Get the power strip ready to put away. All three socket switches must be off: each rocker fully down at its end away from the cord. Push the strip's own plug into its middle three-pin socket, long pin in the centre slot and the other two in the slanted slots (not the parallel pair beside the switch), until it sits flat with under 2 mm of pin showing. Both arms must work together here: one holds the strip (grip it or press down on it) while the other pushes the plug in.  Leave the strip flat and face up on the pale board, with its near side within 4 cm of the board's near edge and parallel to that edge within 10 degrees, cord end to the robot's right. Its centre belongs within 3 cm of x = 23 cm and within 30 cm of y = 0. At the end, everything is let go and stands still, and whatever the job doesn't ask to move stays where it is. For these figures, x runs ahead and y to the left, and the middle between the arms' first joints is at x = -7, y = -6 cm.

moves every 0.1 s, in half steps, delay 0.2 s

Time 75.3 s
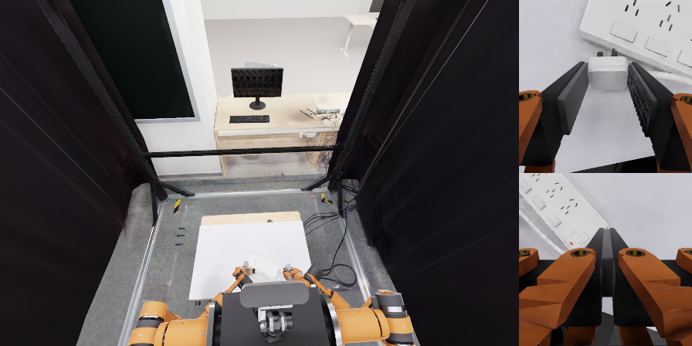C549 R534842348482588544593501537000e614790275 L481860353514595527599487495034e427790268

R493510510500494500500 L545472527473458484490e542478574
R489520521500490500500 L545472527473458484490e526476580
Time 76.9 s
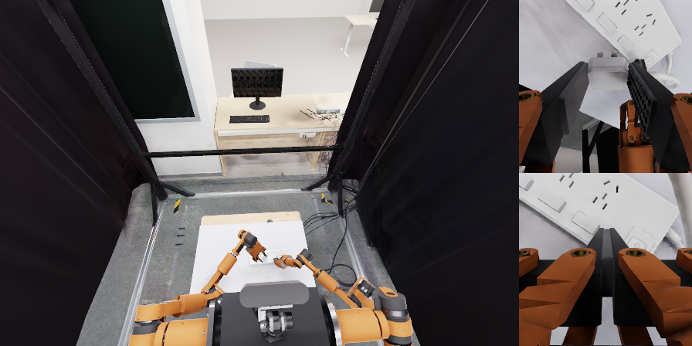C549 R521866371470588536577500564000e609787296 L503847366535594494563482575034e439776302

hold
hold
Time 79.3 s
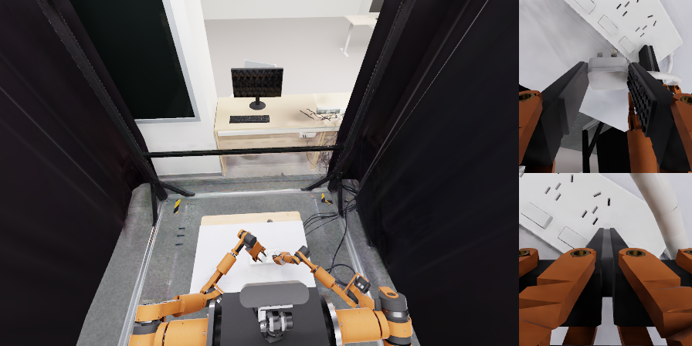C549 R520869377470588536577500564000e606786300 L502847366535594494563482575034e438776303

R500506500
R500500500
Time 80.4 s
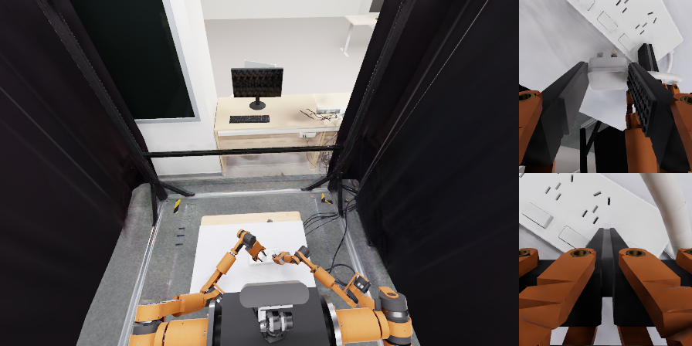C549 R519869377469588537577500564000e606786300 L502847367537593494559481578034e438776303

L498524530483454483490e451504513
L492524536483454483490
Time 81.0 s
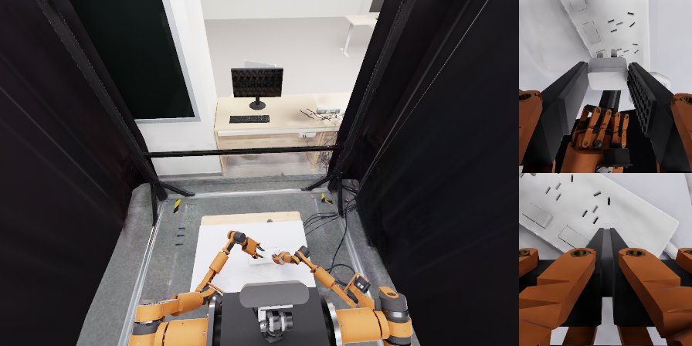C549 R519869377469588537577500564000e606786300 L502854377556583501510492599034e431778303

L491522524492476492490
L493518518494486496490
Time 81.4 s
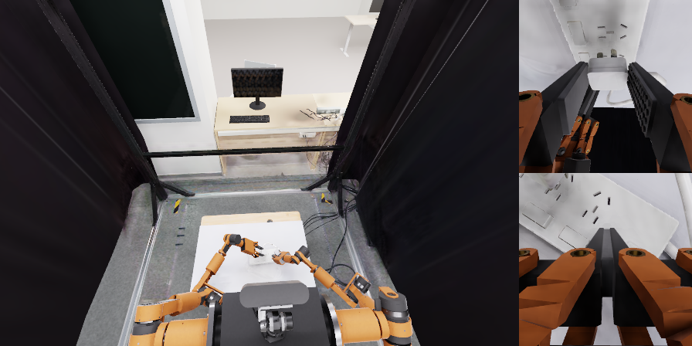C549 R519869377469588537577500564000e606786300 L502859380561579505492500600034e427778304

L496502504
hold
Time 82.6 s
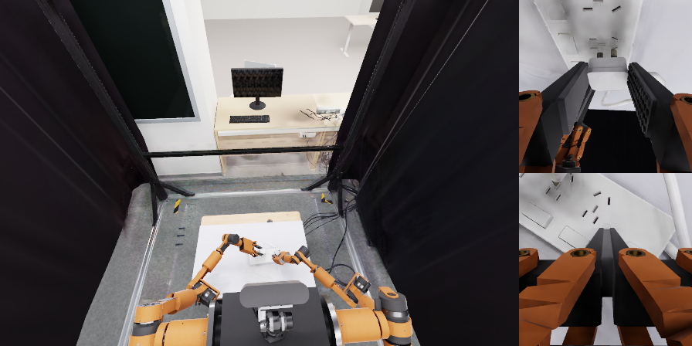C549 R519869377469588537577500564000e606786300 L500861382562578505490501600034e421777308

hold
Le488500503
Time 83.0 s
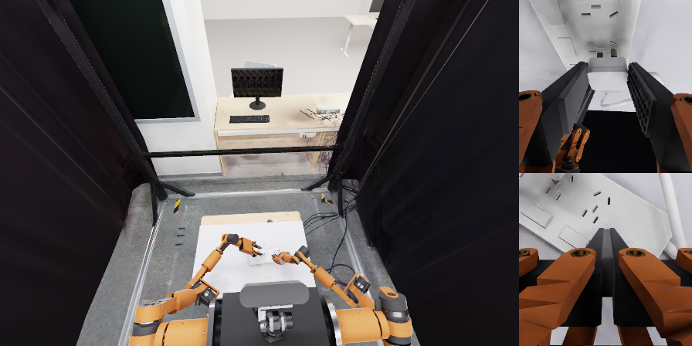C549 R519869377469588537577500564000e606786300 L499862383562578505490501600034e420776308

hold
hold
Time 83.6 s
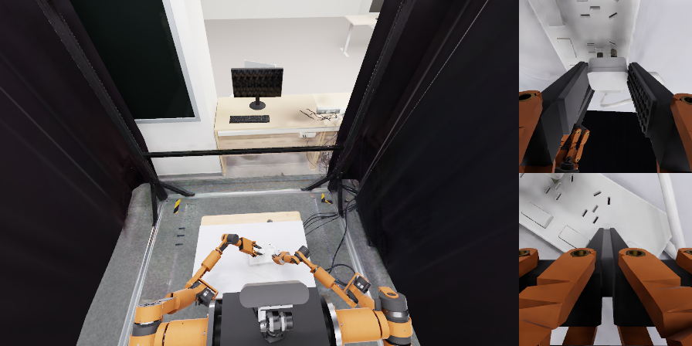C549 R519869377469588537577500564000e606786300 L499862383562578506490501600034e419776309

L500502498
L500504496
L500504498
L500504498
hold
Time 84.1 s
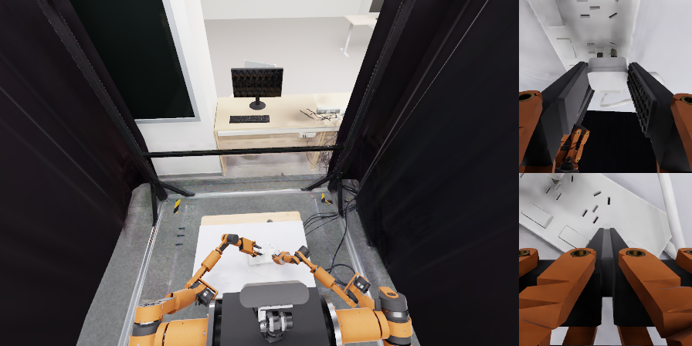C549 R519869377469588537577500564000e606786300 L499862383562578506490500600034e419776309

Le488500503
Le488500503
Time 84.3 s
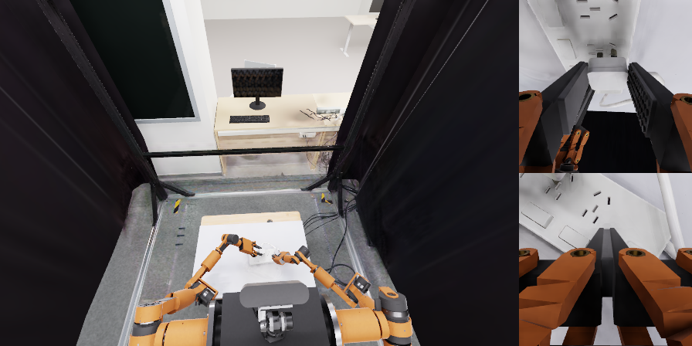C549 R519869377469588537577500564000e606786300 L499862383562578506490500600034e419776309

hold
hold
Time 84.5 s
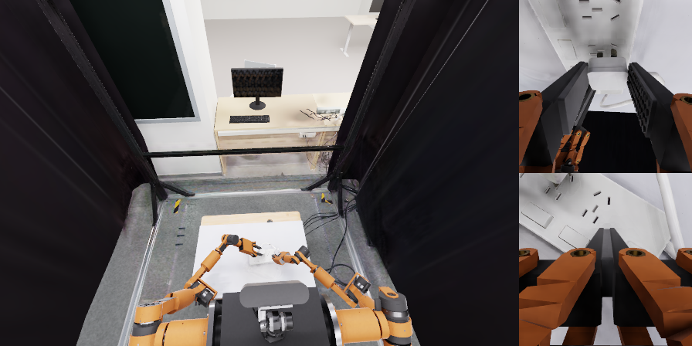C549 R519869377469588537577500564000e606786300 L499863382562578506490501599034e418776309

hold
hold
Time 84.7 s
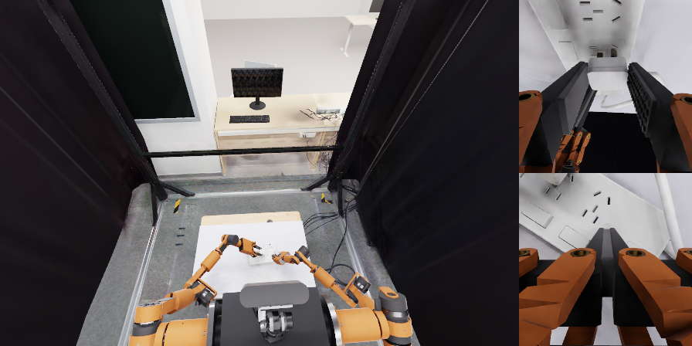C549 R519869377469588537577500564000e606786300 L499863382562578506490501600034e418776309

hold
hold
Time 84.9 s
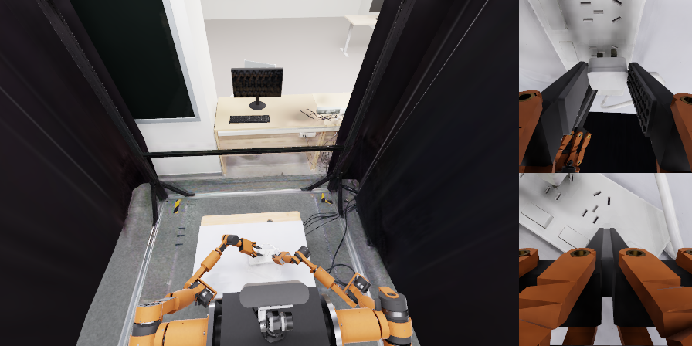C549 R519869377469588537577500564000e606786300 L499863382562578505490501600034e418776309

hold
L500502500
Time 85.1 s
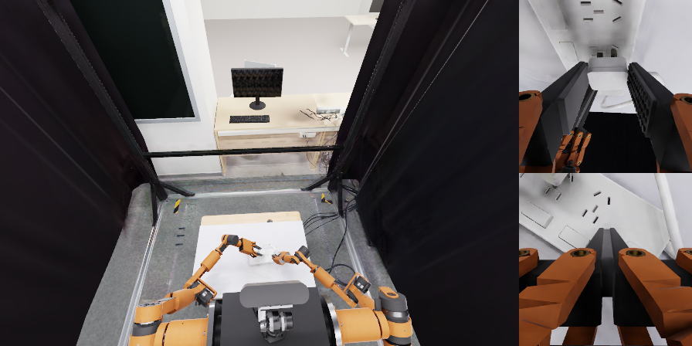C549 R519869377469588537577500564000e606786300 L499863382562578506490501600034e418776309

L500504502
L500504502
L500506502
L500508500
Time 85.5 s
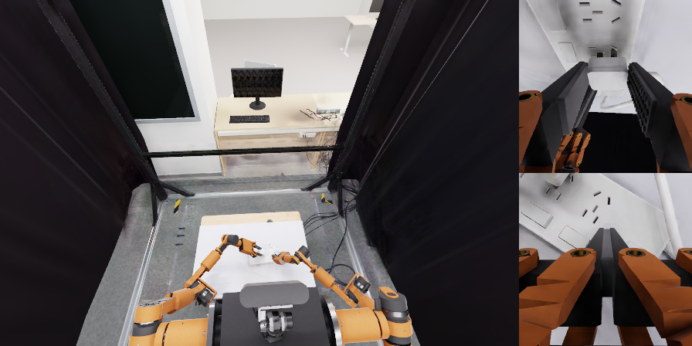C549 R519869377469588537577500564000e606786300 L499863382562578506490501600034e418776309

L502510500e490496507
L502510500e487496509
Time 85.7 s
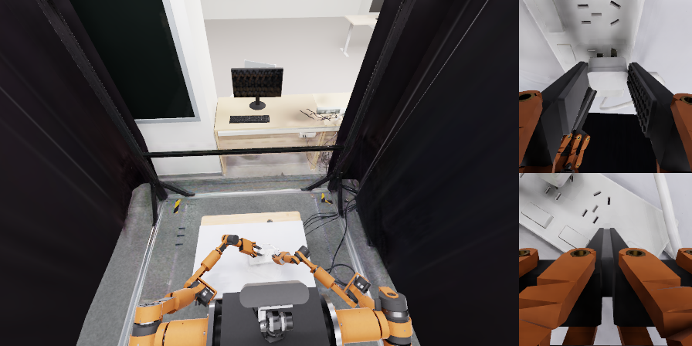C549 R519869377469588537577500564000e606786300 L499864382562578506490501600034e418776310

L498510502
L500510500
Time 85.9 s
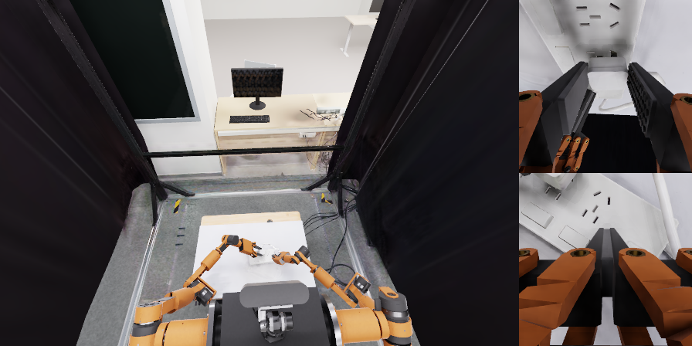C549 R519869377469588537577500564000e606786300 L499865382562578506490501600034e417775311

L500510500
L500510500
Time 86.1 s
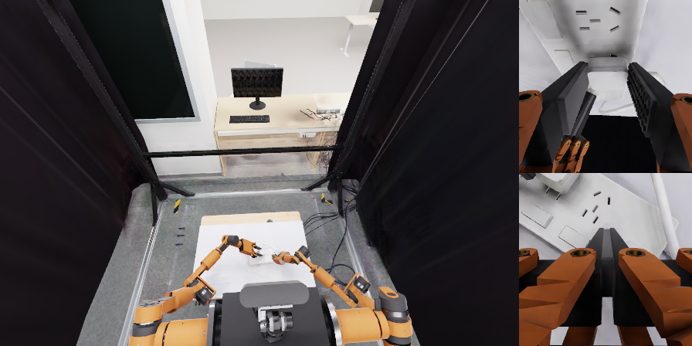C549 R519869377469588537577500564000e606786300 L499866382562578506490500600034e417775311

L500510500
L500510500
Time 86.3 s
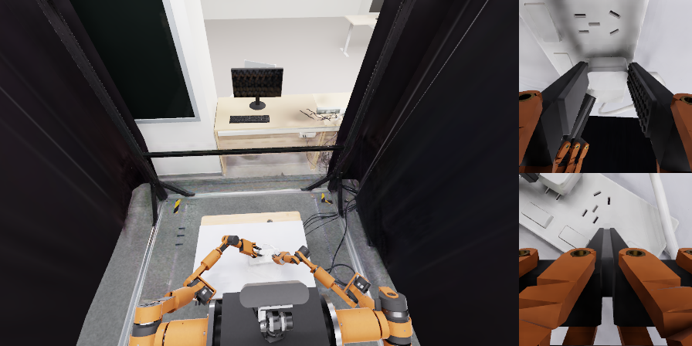C549 R519869377469588537577500564000e606786300 L499867382562578506490501600034e418775312

L500508500
L500506500e490496507
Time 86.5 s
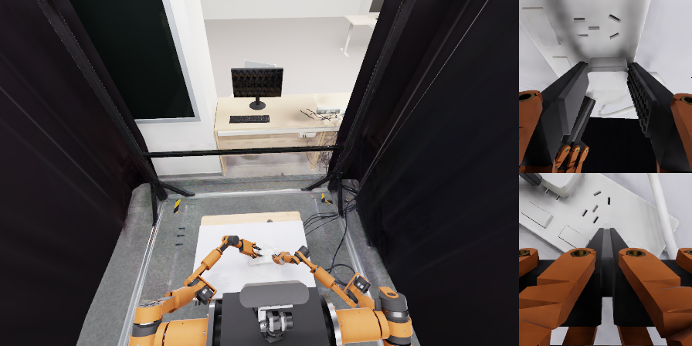C549 R519869377469588537577500564000e606786300 L499868383562578506491500600034e418774312

L502506500e487496509
L498504502
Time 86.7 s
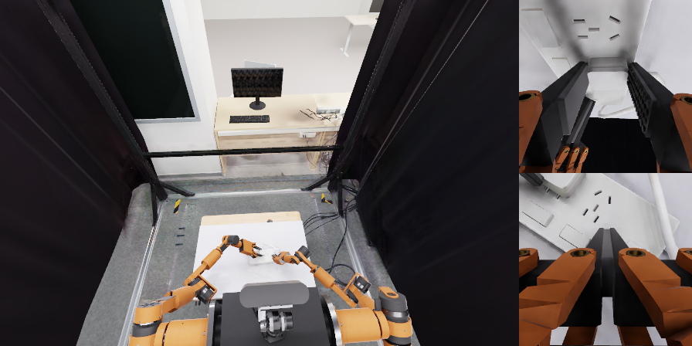C549 R519869377469588537577500564000e606786300 L499868383562578506491500600034e418774313

hold
hold
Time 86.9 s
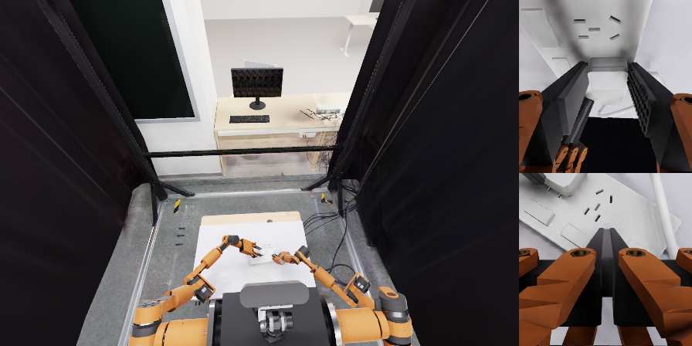C549 R519869378469588537577500564000e606786300 L499868383562578506491500600034e417773314

hold
R502486494 L500500500
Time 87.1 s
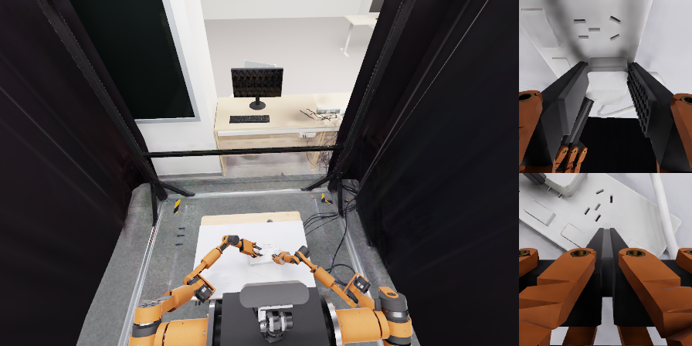C549 R519869378469588537577500564000e606786300 L499868383562578506491500600034e417773314

R506470492
R530450494
R554436497
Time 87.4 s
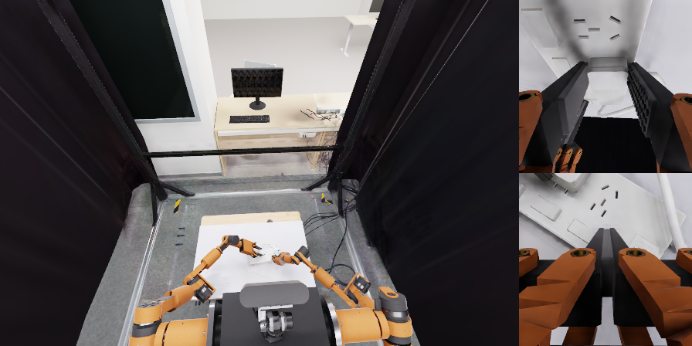C549 R519868376469588536577500564000e607786300 L499868384562578506490500600034e417773314

R572436504 L501500490
R578438508 L501500482
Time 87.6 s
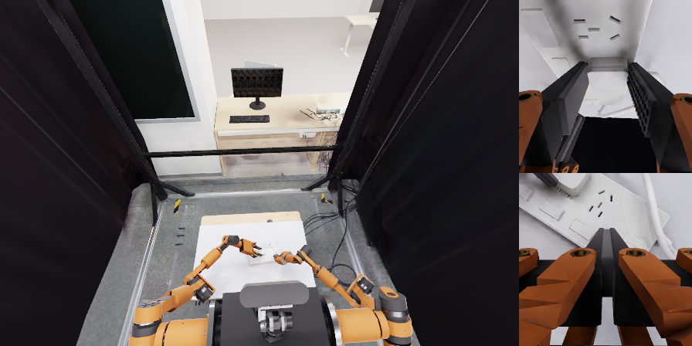C549 R523862375469588536577500564000e611785299 L499868384562578506490500600034e417773314

R586442511 L500502462500504500490
R587446513 L503502446e468524464
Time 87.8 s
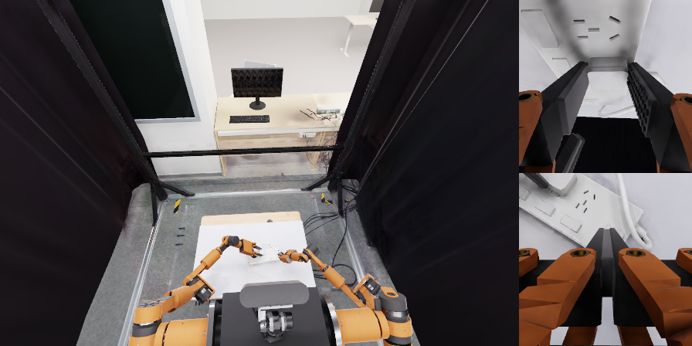C549 R530855375469588536577501564000e618784299 L499868383562578507489500599034e416774312

R575454512 L503502438500506500490
R564460510 L500504434500508502490
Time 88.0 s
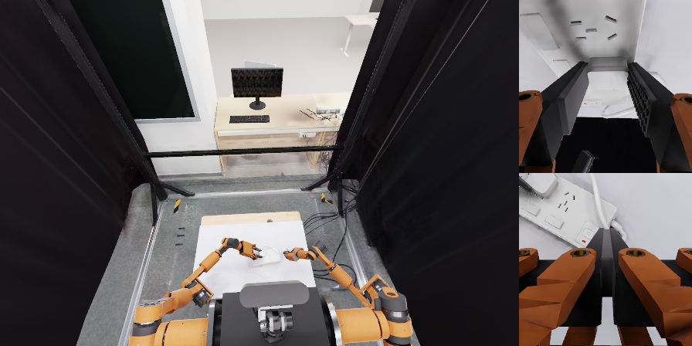C549 R539849376469588536577501564000e625782299 L499868379562578507490499600034e414776309

R542474506 L504502434500506502490
R526484505 L504504434500506500490
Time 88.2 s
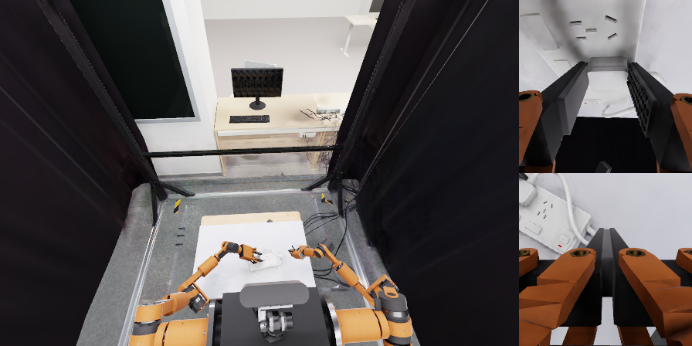C549 R548844377469588536577501564000e632780298 L500868371562578505493499600034e410780304

R512494503 L504504434500506500490
R504498502 L502502436498506500490
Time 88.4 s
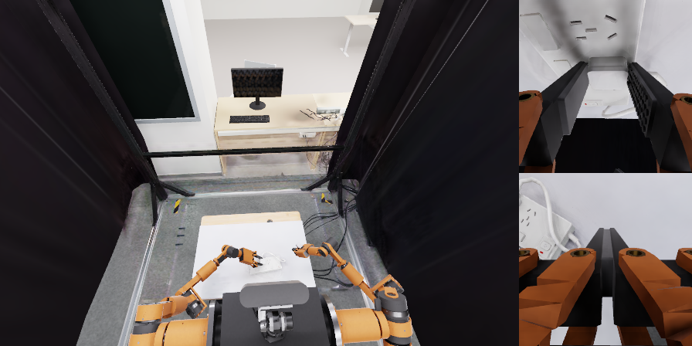C549 R551842378470588536577500564000e635779298 L500868366562578504495499600034e408781300

L504502434498508500490e497520450
L504502436500506500490e499520448
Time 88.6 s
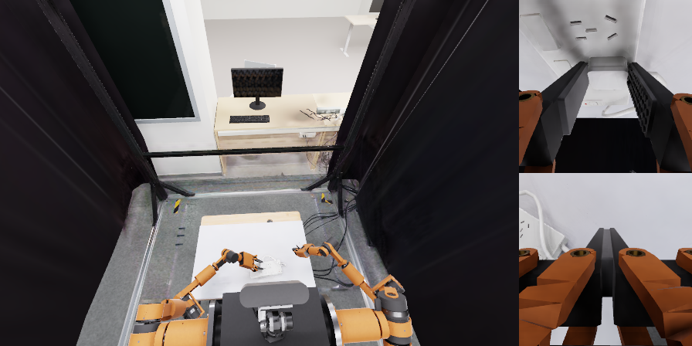C549 R551842378469588536577501564000e635779298 L501868358562578503497499600034e406784294

L504502436500504500490
L502504436498506500490
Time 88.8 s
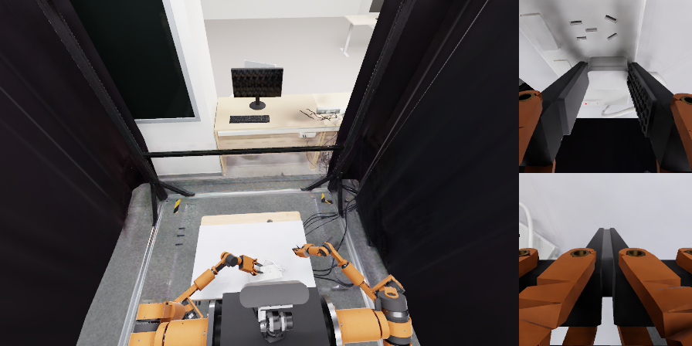C549 R551842378469588536577500564000e635779298 L501868352562578501499499600034e405786289

L503504446498506500490
L502502456
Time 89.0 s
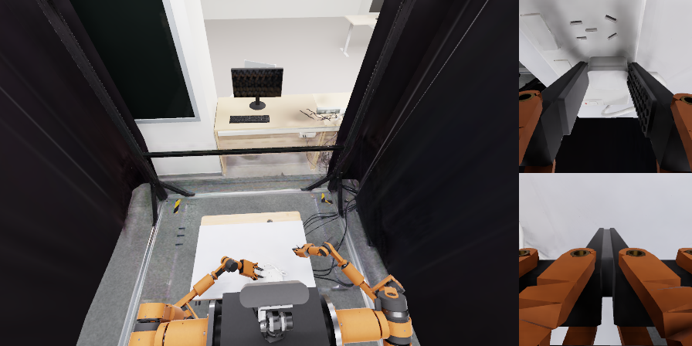C549 R551842378469588536577500564000e635779298 L501868346562578500501499600034e404787285

L502500468500504500490
L501502478
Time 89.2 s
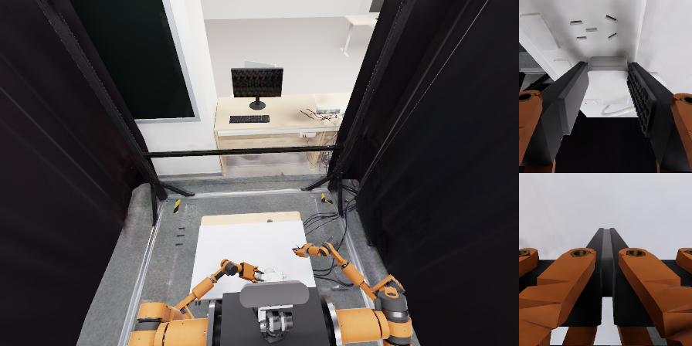C549 R551842378469588536577500564000e635779298 L502868341563578499502499600034e403788282

L501502490e507504488
L500500496e506502492
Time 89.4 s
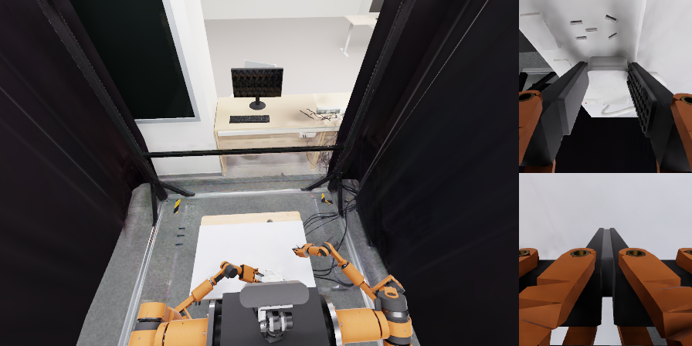C549 R551842378469588536577500564000e635779298 L502868340563578499503499600034e403788281

hold
hold
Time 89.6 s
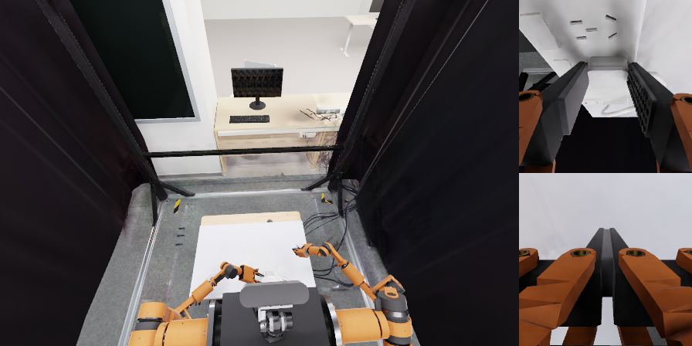C549 R551842378469588536577500564000e635779298 L502868339563578499503499600034e403788280

hold
hold
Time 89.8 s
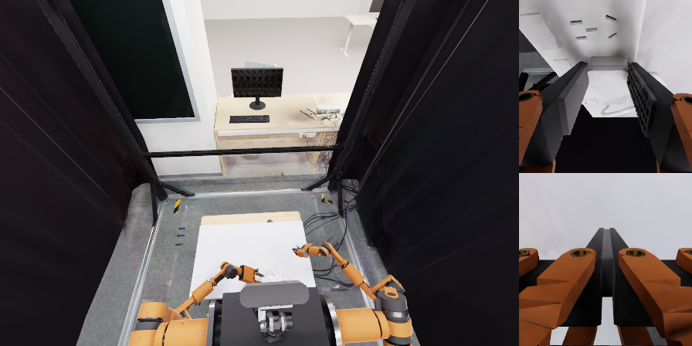C549 R551842378469588536577500564000e635779298 L502868339563578499503499600034e404788280

L498502498500500502518
L498502498500500502518
L500500498500502500517
L502500498500500500506
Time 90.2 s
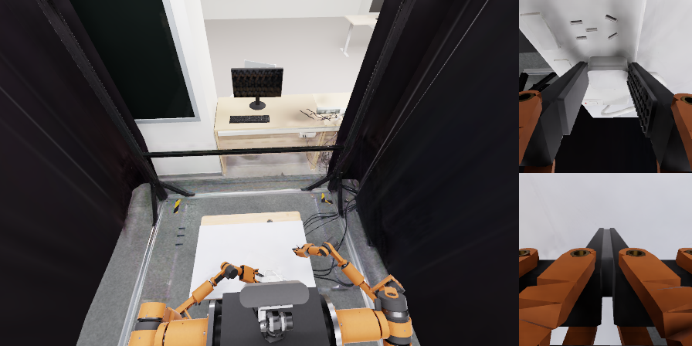C549 R551842378469588536577500564000e635779298 L502868339562578498503500600040e404788280

L500500500
hold
